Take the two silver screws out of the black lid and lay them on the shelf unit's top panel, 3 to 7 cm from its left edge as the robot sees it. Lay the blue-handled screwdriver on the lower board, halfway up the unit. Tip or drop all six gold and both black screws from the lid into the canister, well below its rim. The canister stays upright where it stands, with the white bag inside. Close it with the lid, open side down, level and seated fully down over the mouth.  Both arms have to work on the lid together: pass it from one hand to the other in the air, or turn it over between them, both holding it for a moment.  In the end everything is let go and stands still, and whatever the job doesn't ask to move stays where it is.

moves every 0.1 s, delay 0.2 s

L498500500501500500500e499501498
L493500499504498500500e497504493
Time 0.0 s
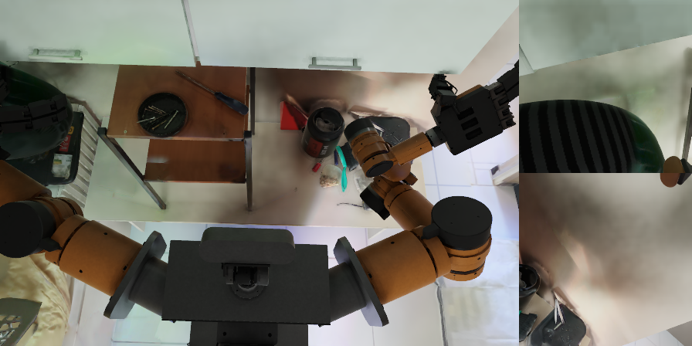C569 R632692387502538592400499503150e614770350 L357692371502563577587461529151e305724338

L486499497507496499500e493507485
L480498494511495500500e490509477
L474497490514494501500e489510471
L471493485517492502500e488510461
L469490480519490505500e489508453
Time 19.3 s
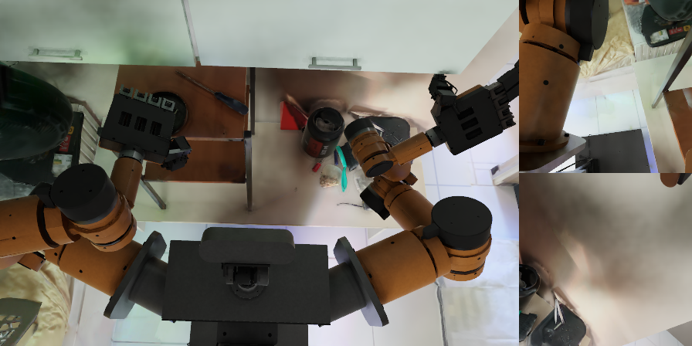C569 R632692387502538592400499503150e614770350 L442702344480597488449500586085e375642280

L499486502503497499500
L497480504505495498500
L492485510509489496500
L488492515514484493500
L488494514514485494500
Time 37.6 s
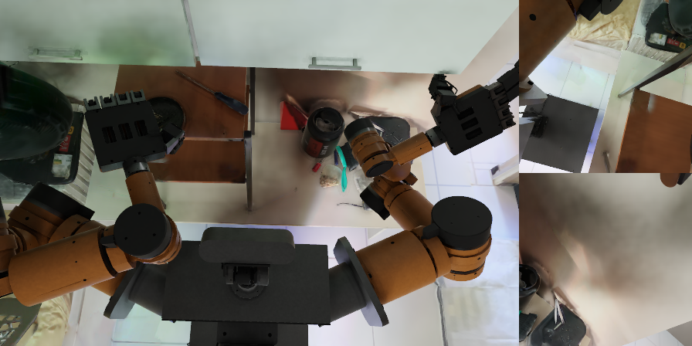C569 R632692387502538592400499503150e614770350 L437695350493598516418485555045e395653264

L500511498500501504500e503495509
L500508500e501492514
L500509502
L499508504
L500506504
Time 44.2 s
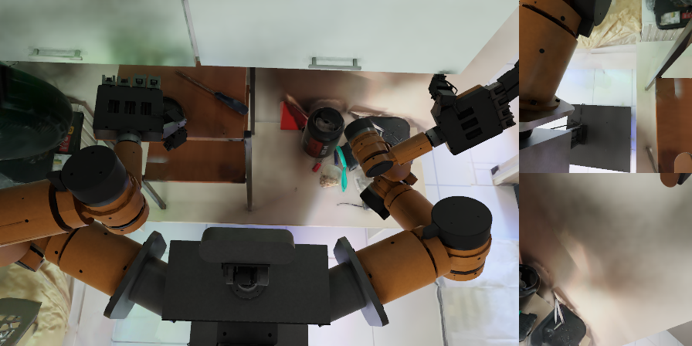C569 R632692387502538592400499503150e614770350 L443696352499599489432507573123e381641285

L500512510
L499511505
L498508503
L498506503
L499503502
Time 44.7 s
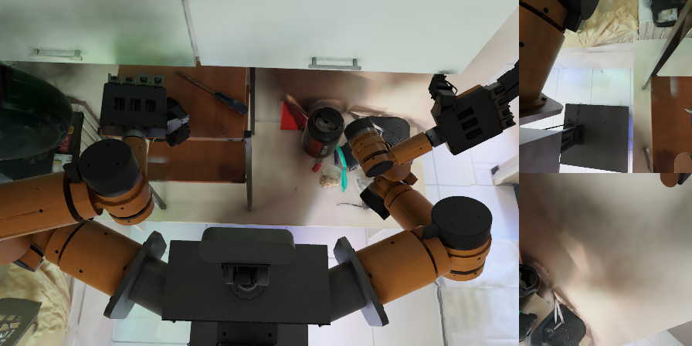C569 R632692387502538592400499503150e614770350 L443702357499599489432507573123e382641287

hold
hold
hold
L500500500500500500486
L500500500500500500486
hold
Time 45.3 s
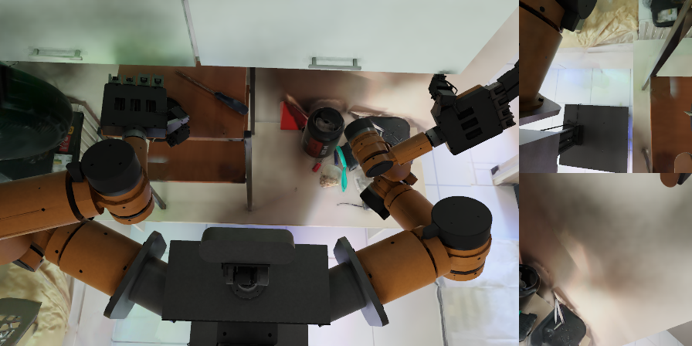C569 R632692387502538592400499503150e614770350 L443703358499599489432507573117e382641288

hold
hold
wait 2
L499499500500502500500
L499499501500504500500
L499498501500506500500
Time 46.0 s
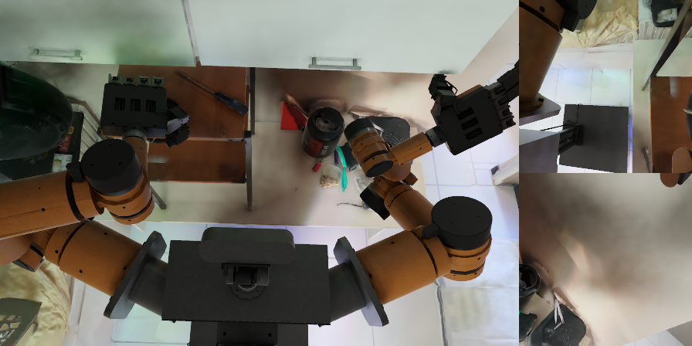C569 R632692387502538592400499503150e614770350 L443703358498599489433507574109e382641288

L499497501500507500500
L498497501500511499500
L498498501500515500500
L497499501500516500500
L497500502500517499500
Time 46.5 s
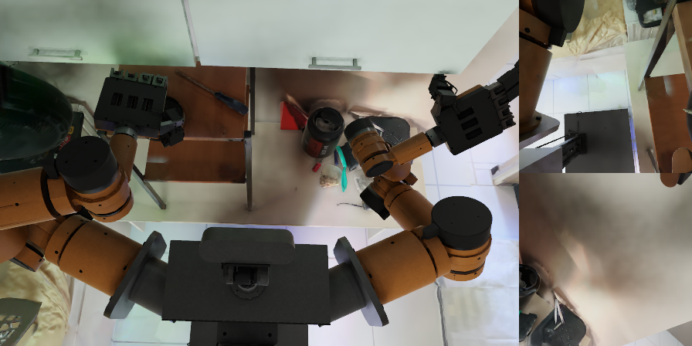C569 R632692387502538592400499503150e614770350 L442702358497599490445507583109e371640291

L496500502500518500500
L497499502499518500500
L498500501499515499500
L497502501500513499500e470510507
L498502501500510499500e477508503
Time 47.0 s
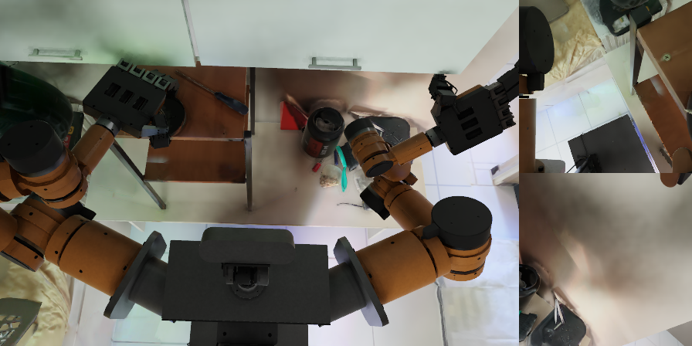C569 R632692387502538592400499503150e614770350 L441702360493599491475507597109e351643299

L498502500500507499500
L499502500500506500500
L499502500500504500500
L500501500
hold
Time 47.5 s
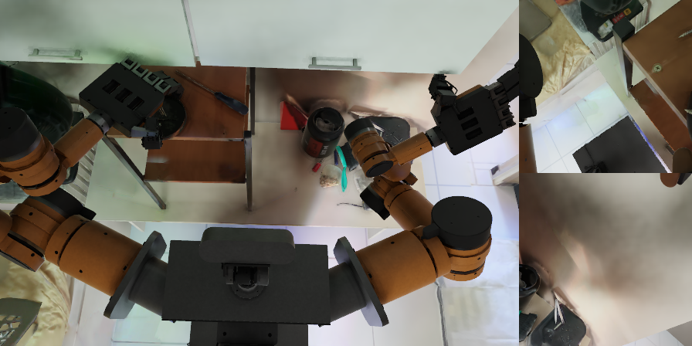C569 R632692387502538592400499503150e614770350 L440703360493599492490507599109e341646303

hold
hold
L500500499500501500515
L500500499500501500515
hold
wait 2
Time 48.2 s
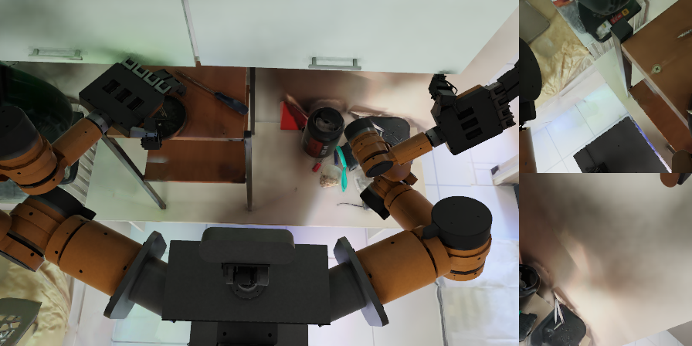C569 R632692387502538592400499503150e614770350 L440703360493599492492507599124e339647303

hold
L500495497
L500491494
L500483485
L500475478
L495478468501495504500e509497470
L489484459501490509500e521494457
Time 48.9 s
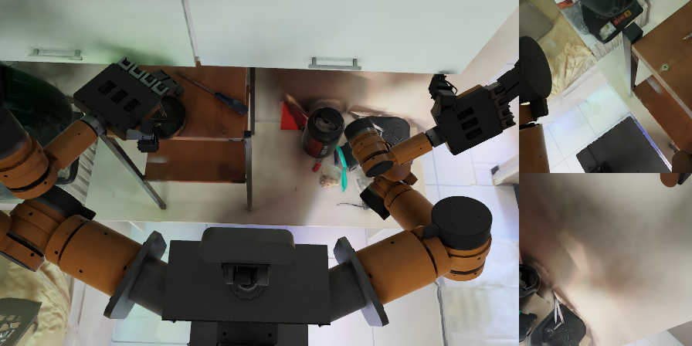C569 R632692387502538592400499503150e614770350 L439698355492599492492507599123e339647301

L486485453502488513500
L484487449502486515500
L487490454502488513500
L490492461502490511500e529508456
L493494474501493507500e520510464
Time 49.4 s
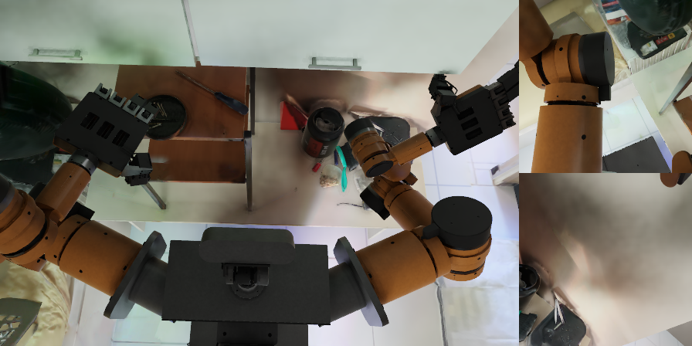C569 R632692387502538592400499503150e614770350 L431690334474596491472501596124e350645283

L496495486501496503500
L498498494
hold
hold
hold
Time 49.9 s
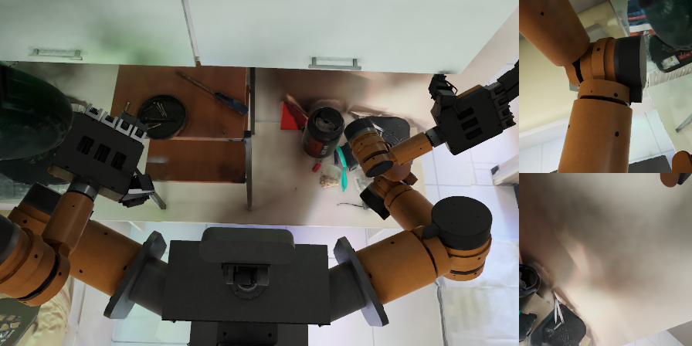C569 R632692387502538592400499503150e614770350 L427687322464593490462495592123e359647269

L503501504500500500462
L505502509500500500462
L511503520
L518504529
L523506538e524493514
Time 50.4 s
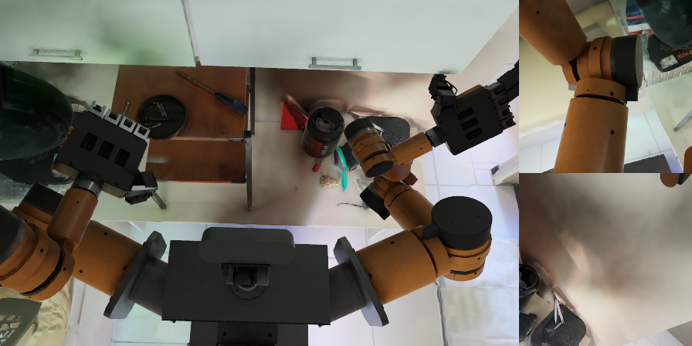C569 R632692387502538592400499503150e614770350 L429687325464593490462495592085e361646271

L527507545e529492518
L520515537
L512523528
L505522516
L500519506
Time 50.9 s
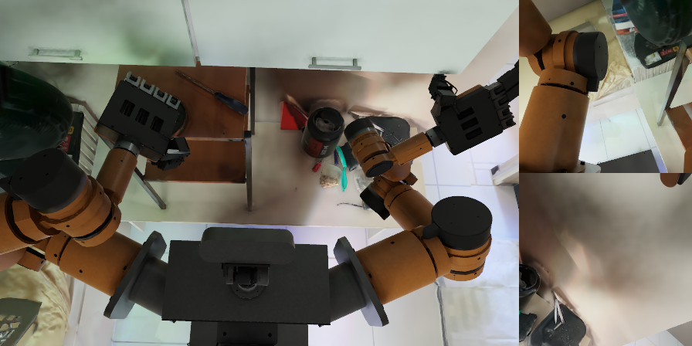C569 R632692387502538592400499503150e614770350 L442693344464593490462495592086e372643278

L500513503
L499509501
L498504499
L496501498
L496500497
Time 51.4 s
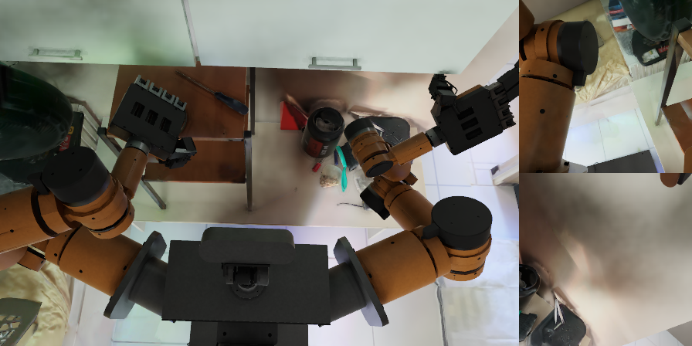C569 R632692387502538592400499503150e614770350 L443701347464593490462495592086e375643279

L496500497
L496499497498500503500
L497497497496500505500
L500495499498500502500
L501492501
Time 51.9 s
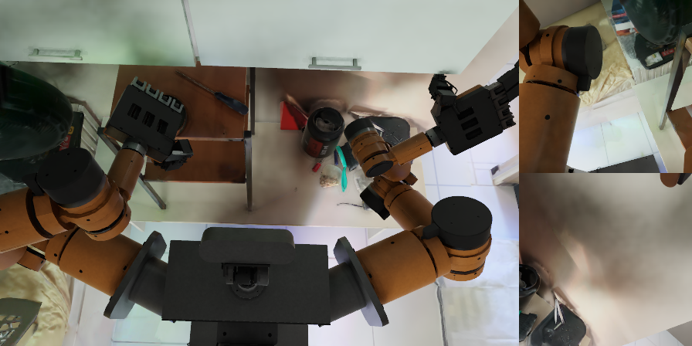C569 R632692387502538592400499503150e614770350 L440700346460591488462495592086e374643279

L498486502502498499500
L496481502503496497500
L491488506508491492500
L486497510513486488500
L483499511515484487500
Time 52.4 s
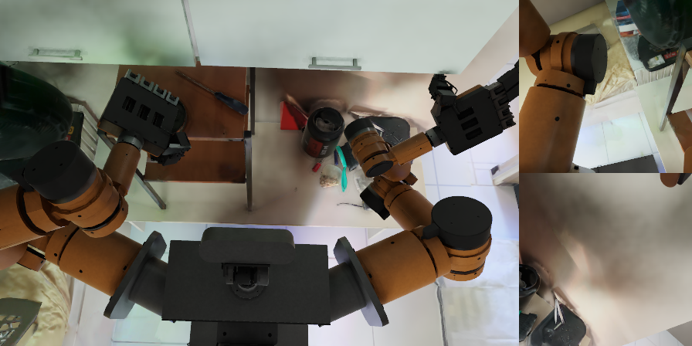C569 R632692387502538592400499503150e614770350 L439694347465593489456494590086e374643278

L482499512515484487500
L485500510513487490500
L488500508511489492500
L492500505507492495500
L495500503504495497500
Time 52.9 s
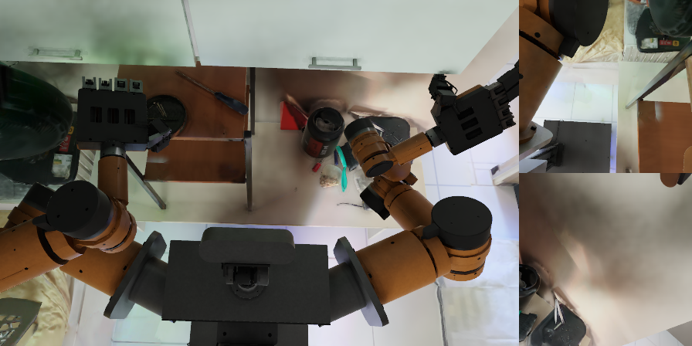C569 R632692387502538592400499503150e614770350 L432694353490599507431488572086e377650263

L497500501502498498500e500499502
Le497497505
hold
hold
hold
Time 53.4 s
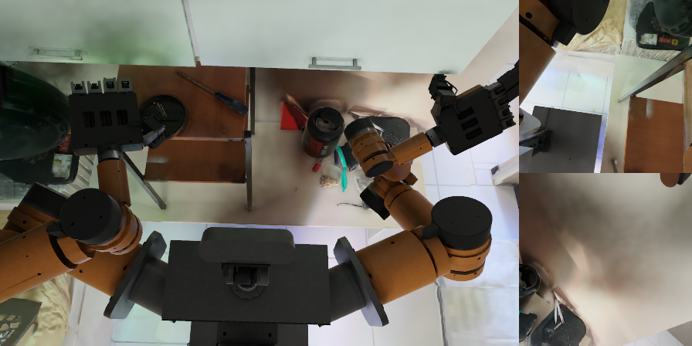C569 R632692387502538592400499503150e614770350 L430694354495599512426488566086e379651261

L499504501500500500460
L498507502500499500460
L498511502500499500479
L498515502500500500478
L498512502e502497506
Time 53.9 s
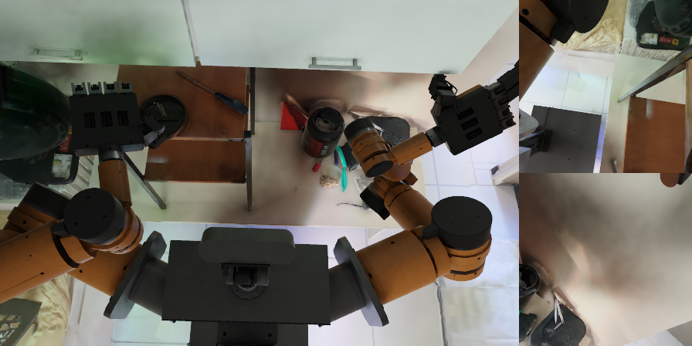C569 R632692387502538592400499503150e614770350 L429696355495599512426488566034e380651261

L500508501e502495508
L502508502
L501507503
L501506503
L501505503
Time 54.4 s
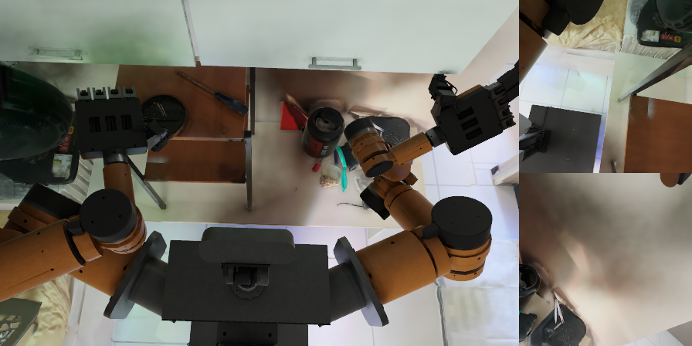C569 R632692387502538592400499503150e614770350 L429701356495599512426488566024e382651262

L501502502e502496507
Le501496507
hold
hold
hold
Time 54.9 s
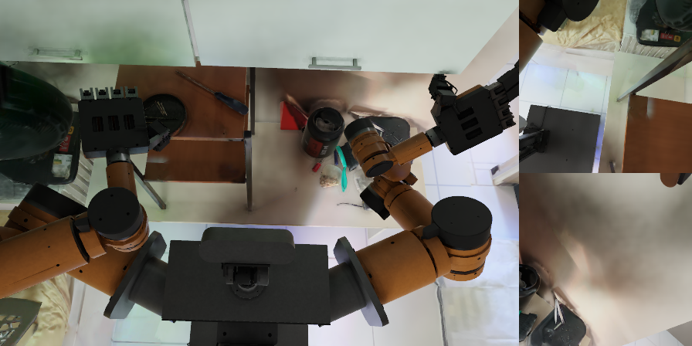C569 R632692387502538592400499503150e614770350 L430703357495599512426488566023e382650264

L500500501500506500500
L500501503500512500500
L500500502500512500500
L500500502499511500500
L499500501500506500500
hold
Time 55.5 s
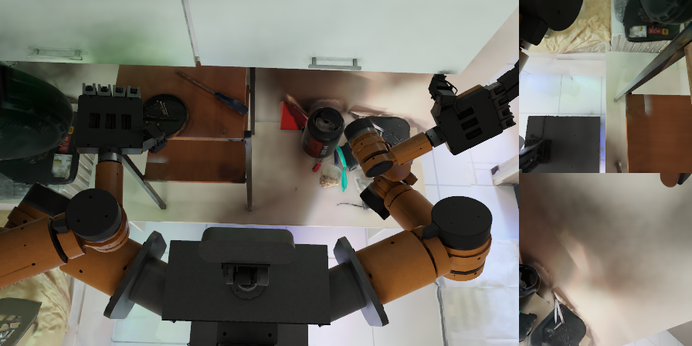C569 R632692387502538592400499503150e614770350 L430703358496599513437488577023e374649265

hold
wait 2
L499496498
L498492496
L500487495498502502500
L502484495497505504500
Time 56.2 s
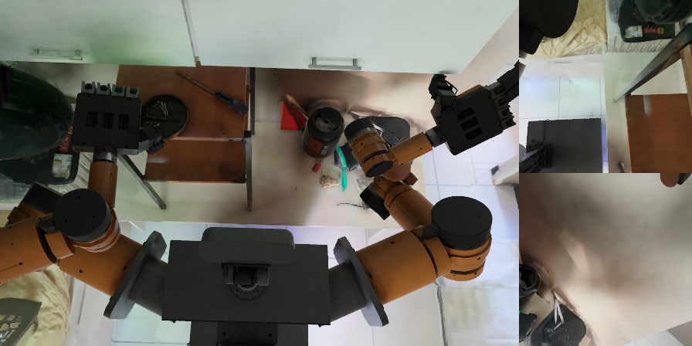C569 R632692387502538592400499503150e614770350 L429702358496599513440487579023e369648266

L504485495496507505500
L505487495495508506500
L505492496496506503500
L503495498498503501500
L501497499
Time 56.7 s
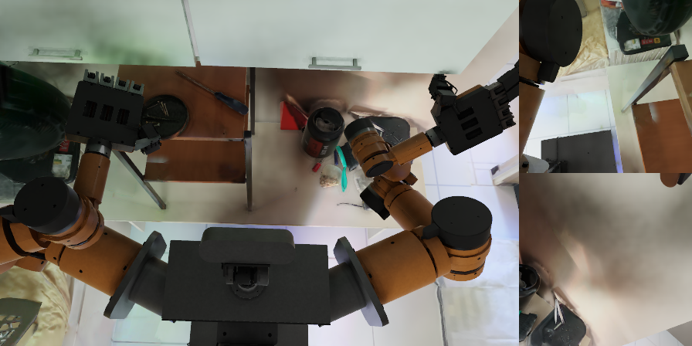C569 R632692387502538592400499503150e614770350 L430695355488599508450487585023e361646271

hold
hold
hold
L502500499499502502540
L504499498498503503540
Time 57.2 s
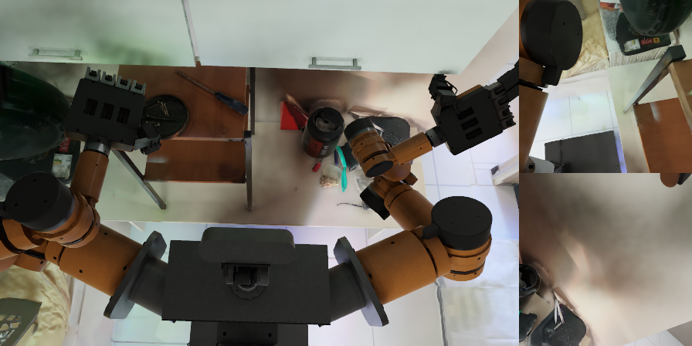C569 R632692387502538592400499503150e614770350 L431694354487599507451488587023e360646274

L507497495496506505533
L510496492494509508522
L515496489492512510506
L518495487490514512500
L515507490492511509500
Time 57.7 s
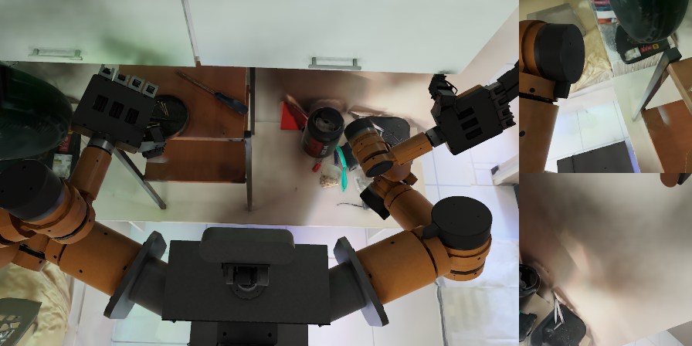C569 R632692387502538592400499503150e614770350 L434692352478597503461488591086e358644278

L511518494494508506500
L504518498497504504500
L501517501e503501493
L500512501e502502491
L499507500
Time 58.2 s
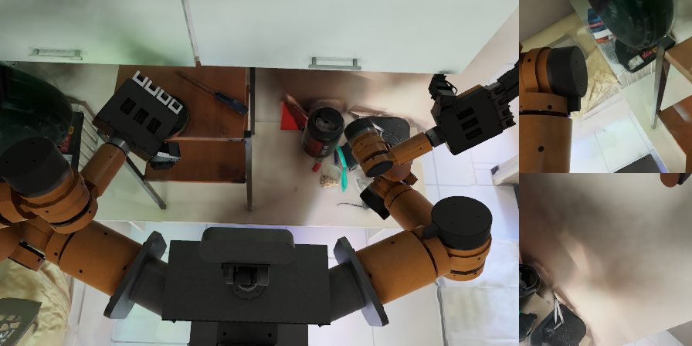C569 R632692387502538592400499503150e614770350 L440698347462593497480495598086e360641288

L498504499
L496501499
L495500498
L495500498
L496499499499500501500
